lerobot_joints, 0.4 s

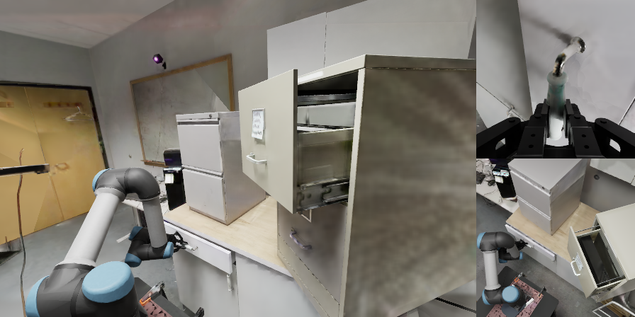R joints -143 -33 120 -202 -144 -51, 464 263 -79, 68 -51 -53, 62 0 79, 12. Camera -163 -590 669, 80 55 -23, 55 -83 -6
{"j1.pos": -143.2, "j2.pos": -32.6, "j3.pos": 119.7, "j4.pos": -201.5, "j5.pos": -144.2, "j6.pos": -50.9, "grip.pos": 15}

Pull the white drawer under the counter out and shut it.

{"j1.pos": -144.6, "j2.pos": -31.9, "j3.pos": 117.4, "j4.pos": -201.9, "j5.pos": -143.7, "j6.pos": -53.1, "grip.pos": 0}
